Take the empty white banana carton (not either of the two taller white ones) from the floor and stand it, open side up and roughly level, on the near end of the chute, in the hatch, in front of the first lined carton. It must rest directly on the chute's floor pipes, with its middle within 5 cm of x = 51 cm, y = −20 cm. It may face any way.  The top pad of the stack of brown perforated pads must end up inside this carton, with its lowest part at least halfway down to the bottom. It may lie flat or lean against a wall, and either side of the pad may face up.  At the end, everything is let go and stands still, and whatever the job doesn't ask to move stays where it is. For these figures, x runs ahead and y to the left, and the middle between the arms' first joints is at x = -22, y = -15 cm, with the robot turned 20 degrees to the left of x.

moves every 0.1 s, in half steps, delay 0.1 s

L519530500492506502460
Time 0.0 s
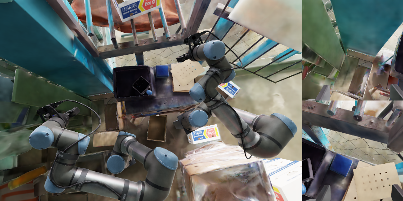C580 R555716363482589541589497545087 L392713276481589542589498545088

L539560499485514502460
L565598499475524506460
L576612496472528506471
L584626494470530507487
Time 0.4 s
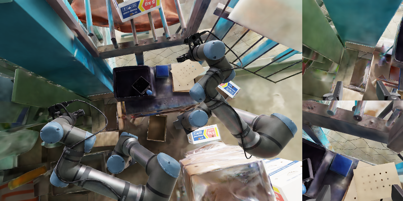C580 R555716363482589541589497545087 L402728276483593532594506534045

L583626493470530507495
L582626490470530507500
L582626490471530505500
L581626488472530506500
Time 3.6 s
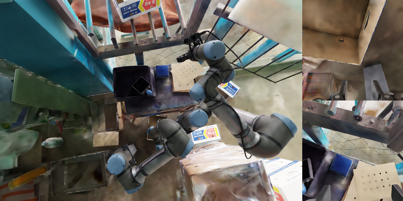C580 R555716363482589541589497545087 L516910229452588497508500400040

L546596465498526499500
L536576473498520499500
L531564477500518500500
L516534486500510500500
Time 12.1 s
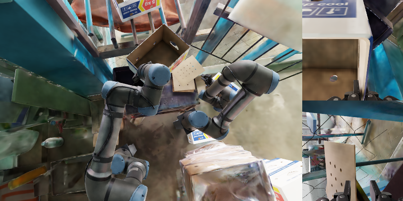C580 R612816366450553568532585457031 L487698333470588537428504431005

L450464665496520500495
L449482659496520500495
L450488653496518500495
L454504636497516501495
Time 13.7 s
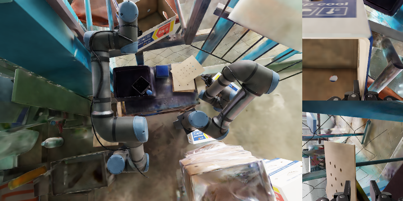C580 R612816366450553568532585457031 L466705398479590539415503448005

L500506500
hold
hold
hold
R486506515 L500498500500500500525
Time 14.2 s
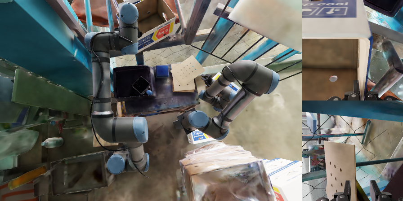C580 R612816366450553568532585457031 L466706398479590539415503448005

R471512531 L500498500500500500525
R462510542 L500498500500500500525
R465506540 L500500500500500500512
R473502535 L504484493
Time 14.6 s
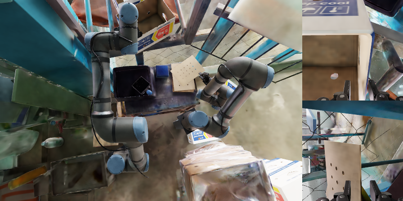C580 R608818372450553568532585457031 L466706398479590539415503448030

R477502528 L509468486
R488500516 L511450479
R494500506 L512446477
L512432463501502498500
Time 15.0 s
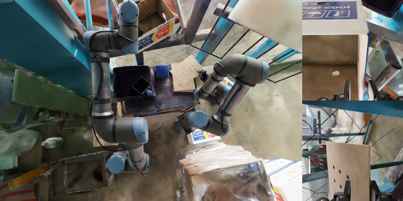C580 R604818376450553568532585457031 L468699395479590539415503448030

L510420450502504494500
L494416416506512483500
L476422392513518473500
L459442367520526465500
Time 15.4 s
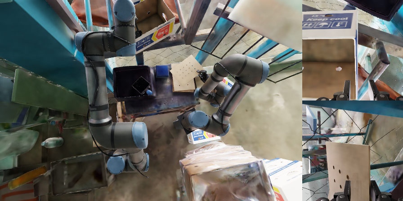C580 R604818376450553568532585457031 L467685382490590543412513454030

L454456364524526463500
L448476358530526464500
L449482356534524465500
L452494356540522466500
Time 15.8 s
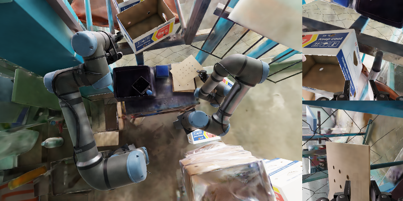C580 R604818376450553568532585457031 L459679356518579558412540474030

L454496360542518467500
L463502372542514472500
L469502385541510476500
L479508411536504480500
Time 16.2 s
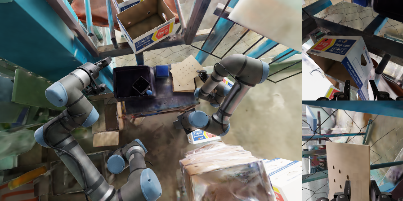C580 R604818376450553568532585457031 L452678332538557573420560495030

L482508427531500484500
L490506463517498492500
L494502484507500497500
hold
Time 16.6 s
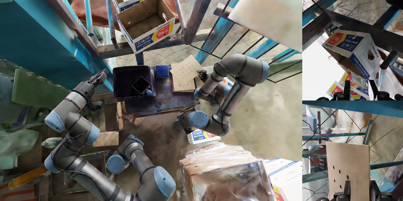C580 R604818376450553568532585457031 L449679323541543580424565504030

hold
hold
hold
R500500500499500502468
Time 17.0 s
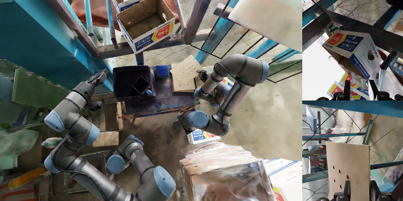C580 R604818376450553568532585457031 L449679323542543580424565504030

R500500500499500502468
R500498500500500500471
R502498501501500498486
R502498501500500500486
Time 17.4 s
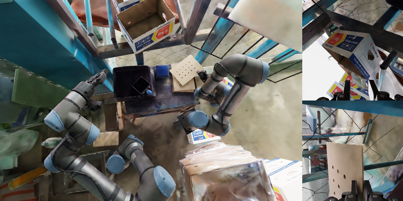C580 R604818376449553568532585457013 L449679323542543580424565504030

R500500500500500500486
R500476500503500502490
R500452500505500503490
R498428499511500509490
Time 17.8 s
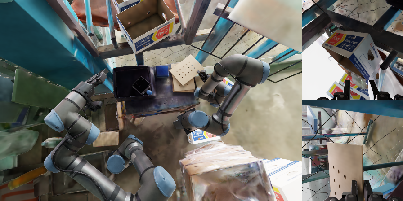C580 R604816376449552568531585458012 L449679323542543580424565504030

R498422499516500512489
R500424500519500515490
R500428500520500513493
R502458501512500507495
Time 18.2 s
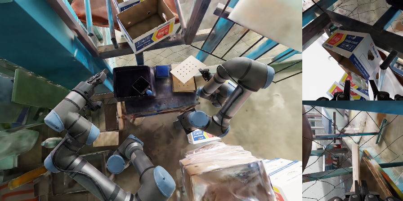C580 R604801376445540573524592468004 L449679323542543580424565504030

R500482500505500503495
hold
hold
hold
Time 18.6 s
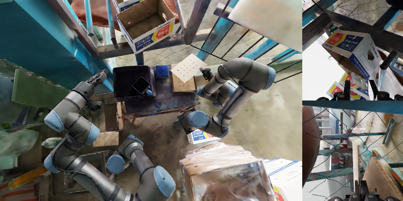C580 R604798376445538574523593470004 L449679323542543580424565504030

R483476497493496507495
R467456493487494513495
R439428485477490521496
R426422479472488522495
R411410472466488521496
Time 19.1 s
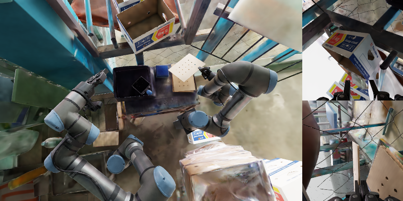C580 R597790375438539568516591462004 L449679323542543580424565504030

R409412468464488515496
R408406463466492509496
R411404458468492506496
R418392462474496500496
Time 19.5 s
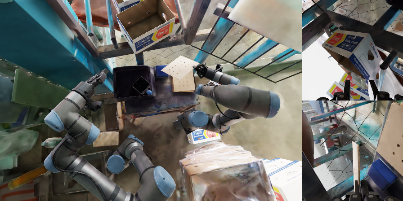C580 R581773369430547554511582443004 L449679323542543580424565504030

R423386468480498494496
R433374486484500488496
R440372497485500486496
R447360509485500483496
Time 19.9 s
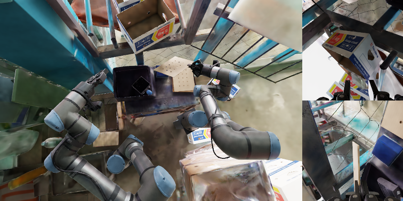C580 R567753364432557547515573433004 L449679323542543580424565504030

R447354509484500480496
R449346510483498478496
R449348510484498476496
R449346513486500477496
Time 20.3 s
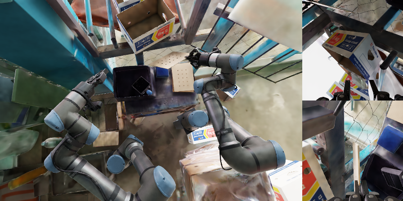C580 R558726366440569540524563426004 L449679323542543580424565504030

R449348513487500475496
R450348516487502475496
R448350515488502474496
R444350517491502473496
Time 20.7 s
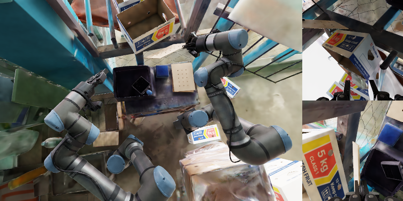C580 R549698368452581534532552421004 L449679323542543580424565504030

R443352519491502473496
R442356525493502474496
R441362529493504474496
R438380541496502476496
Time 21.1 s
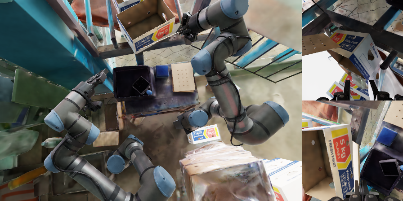C580 R538667372469590530540541418004 L449679323542543580424565504030

R438394549500502478496
R436424578502502482496
R433444598503502483496
R439498611501502487496
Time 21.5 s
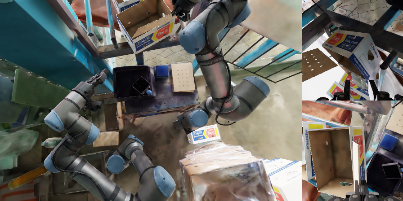C580 R527651385480593531543537417004 L449679323542543580424565504030

R449536607501500491496
R468570577
R482572550
R494584525
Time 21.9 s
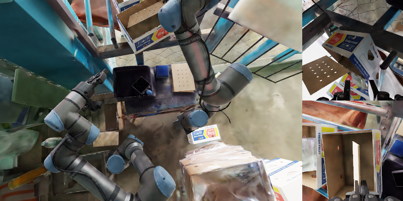C580 R519660400484594531544535418004 L449679323542543580424565504030

R497582519
R499584516
R498584515
R499584516
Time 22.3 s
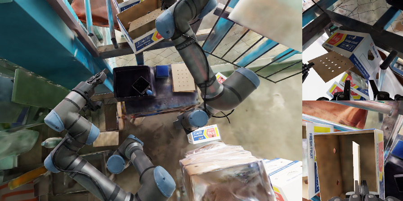C580 R519673403484594532544535418004 L449679323542543580424565504030

R498584515
R500572514
R500562512
R499550509
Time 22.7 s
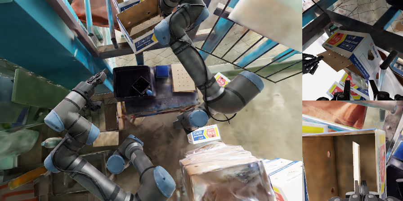C580 R519687406484594532544535418004 L449679323542543580424565504030

R499548509
R500542507
R500540507
R501524503
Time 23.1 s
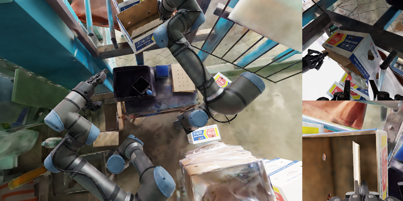C580 R518696408484594532544535418004 L449679323542543580424565504030

R499512502
R500500500
hold
hold
R500500500501500498518
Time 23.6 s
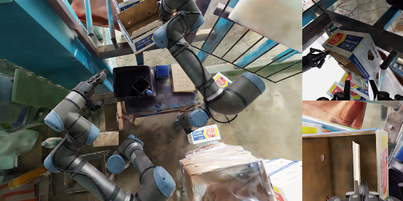C580 R518698408484594532544535418004 L449679323542543580424565504030

R500500500501500498518
R500500500500500500517
R501500498498500499505
R504482493
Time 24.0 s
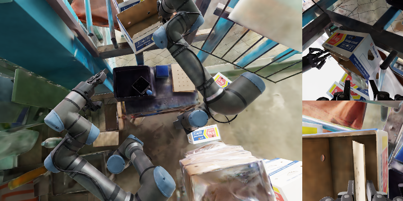C580 R518698408484594531544535418022 L449679323542543580424565504030

R507462488
R507438481
R511424476
R512418474
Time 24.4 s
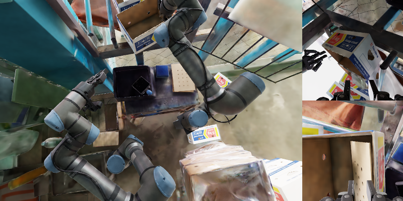C580 R520688405485594531545534417022 L449679323542543580424565504030

R511422476
R507436481
R507446485
R503472492
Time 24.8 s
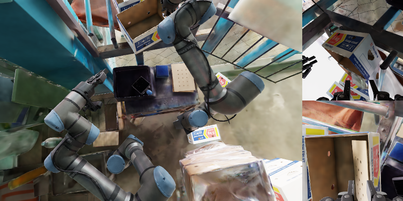C580 R522676401485594531545535418022 L449679323542543580424565504030

R499488497
hold
hold
hold
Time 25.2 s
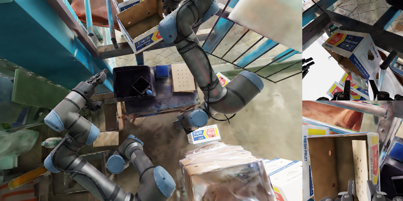C580 R522674401485594531545535418022 L449679323542543580424565504030

hold
hold
hold
hold
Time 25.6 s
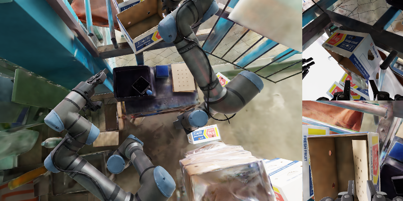C580 R522674401485594531545535418022 L449679323542543580424565504030

hold
hold
hold
hold
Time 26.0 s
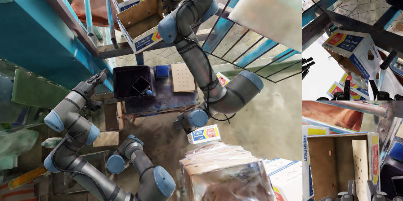C580 R522674401485594531545535418022 L449679323542543580424565504030

hold
hold
hold
hold
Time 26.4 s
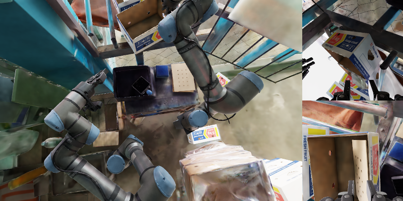C580 R522674401485594531545535418022 L449679323542543580424565504030

done
